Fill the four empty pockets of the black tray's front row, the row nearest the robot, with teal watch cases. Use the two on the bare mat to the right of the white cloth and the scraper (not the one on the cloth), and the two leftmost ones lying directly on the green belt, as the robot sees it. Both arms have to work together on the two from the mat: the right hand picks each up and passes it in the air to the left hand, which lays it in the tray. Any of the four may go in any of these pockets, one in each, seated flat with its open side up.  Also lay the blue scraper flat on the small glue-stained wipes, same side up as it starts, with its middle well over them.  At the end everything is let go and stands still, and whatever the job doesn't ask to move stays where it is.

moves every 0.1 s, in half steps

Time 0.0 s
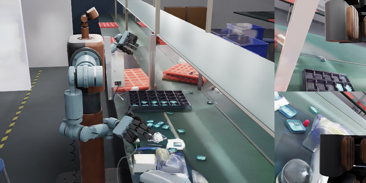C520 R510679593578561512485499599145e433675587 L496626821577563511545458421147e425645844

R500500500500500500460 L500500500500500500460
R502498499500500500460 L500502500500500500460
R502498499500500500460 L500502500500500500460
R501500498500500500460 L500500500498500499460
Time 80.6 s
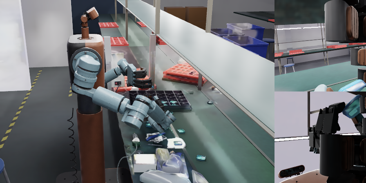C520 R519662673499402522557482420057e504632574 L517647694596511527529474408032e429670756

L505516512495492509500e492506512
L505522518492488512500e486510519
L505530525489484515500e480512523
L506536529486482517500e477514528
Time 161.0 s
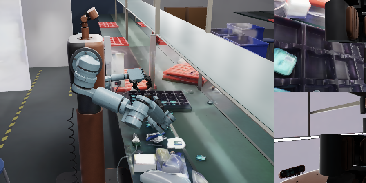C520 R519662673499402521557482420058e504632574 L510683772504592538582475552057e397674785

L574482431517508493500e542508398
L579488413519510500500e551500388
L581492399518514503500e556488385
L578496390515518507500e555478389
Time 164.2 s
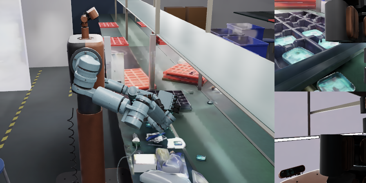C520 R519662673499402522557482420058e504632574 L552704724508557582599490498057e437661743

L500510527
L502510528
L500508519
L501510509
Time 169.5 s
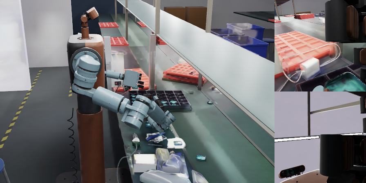C520 R519662673499402522557482420058e504632574 L495681778488542590598489518039e396674788

L496504499e496498505
hold
hold
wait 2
L498506512
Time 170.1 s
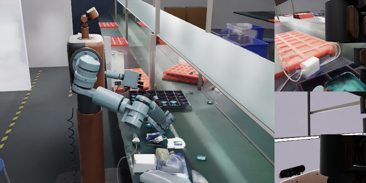C520 R519662673499402522557482420058e504632574 L494681778489542590598489517039e395673789

L497512522
L496512526
L496512526
L496514526
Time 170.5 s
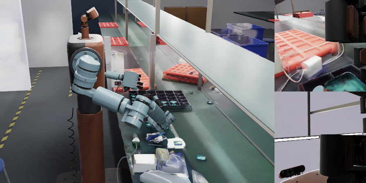C520 R519662673499402522557482420058e504632574 L493684783489543590598490517039e394672796

L497512524
L499512525e505492539
L497510522e507492538
L499510523
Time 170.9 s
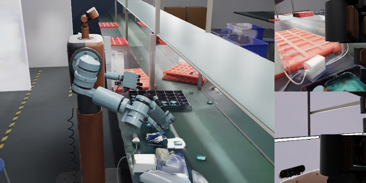C520 R519662673499402522557482420058e504632574 L493687788489543590598490517039e393670803

L499512525
L496512526
L496512526
L498512527
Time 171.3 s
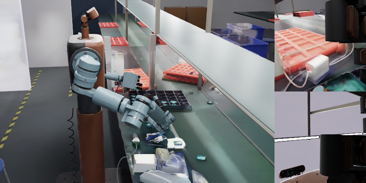C520 R519662673499402522557482420058e504632574 L492689793489543590598489517039e392668809

L498512527
L496512526501500502500
L497510522e506486533
L499516510e506490523
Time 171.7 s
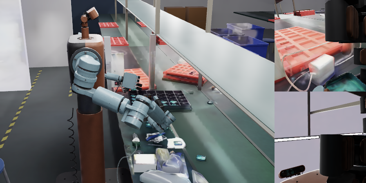C520 R519662673499402522557482420058e504632574 L492692798488543590598490518039e392665815

L501518504
L499516502
L499508502502500501514
L500504500502500501514
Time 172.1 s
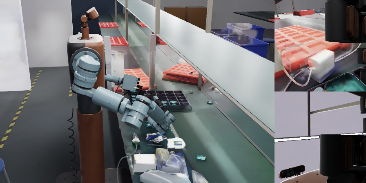C520 R519662673499402522557482420058e504632574 L492695798488542590598491517046e392665815

L498500499500500500514
L496496499500500500510
L496484499500500500506
L498472499
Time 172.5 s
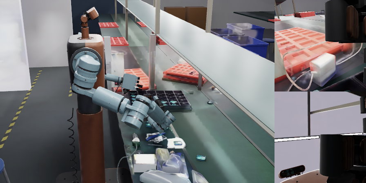C520 R519662673499402522557482420058e504632574 L491692798488541590598490518057e393665816

L501460498e519498514
L501450498e524498516
L502468499
L501492498
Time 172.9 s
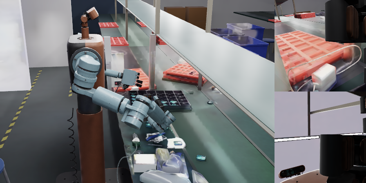C520 R519662673499402522557482420058e504632574 L491685798488542590598490518057e396665817

L501500498
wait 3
L500502494e497502495
L501504477e494514471
L501504454e494526439
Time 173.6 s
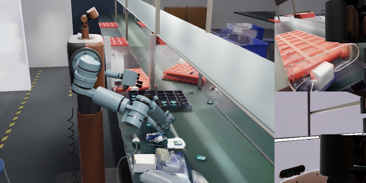C520 R519662673499402522557482420058e504632574 L492686795488541590598490518057e396667812

L504500434e494534412
L508492421e496534390
L511482416e501526381
L513474416e505516382
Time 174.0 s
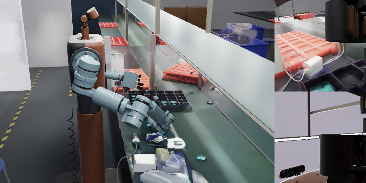C520 R519662673499402522557482420058e504632574 L493683779488541590598491517057e395673791

L513468424e508506394
L512470441e507500416
L509480463e505498449
L505492485e500498481
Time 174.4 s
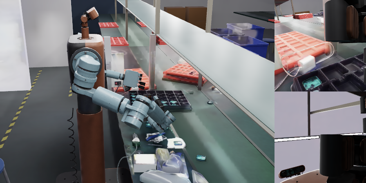C520 R519662673499402522557482420058e504632574 L495678768488542590598491518057e396673775

hold
hold
hold
hold
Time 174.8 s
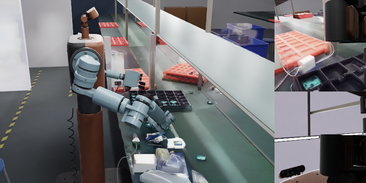C520 R519662673499402522557482420058e504632574 L495678768488542590598491518057e397673775

hold
hold
hold
hold
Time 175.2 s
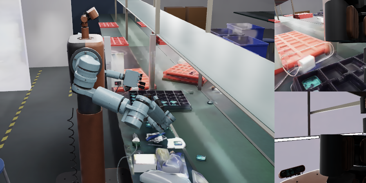C520 R519662673499402522557482420058e504632574 L495678768488542590598491518057e397673775

hold
hold
hold
hold
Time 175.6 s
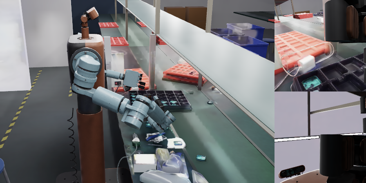C520 R519662673499402522557482420058e504632574 L495678768488542590598491518057e397673775

done
